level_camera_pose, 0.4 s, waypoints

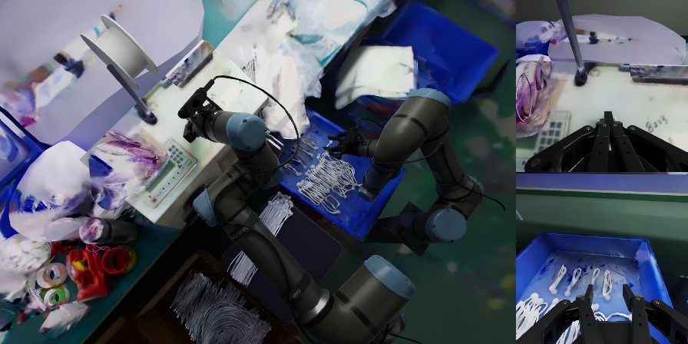R 331 1297 443, -68 64 35, 46 0 89, 53. L -192 776 336, -57 70 42, 59 0 81, 0. Camera 1147, 0 97 23, 100 0 0
R583824361432564535546500589053 L452694334443570542559500581000

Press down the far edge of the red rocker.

R583824361432564535546500589052 L452695334443571542559499581001
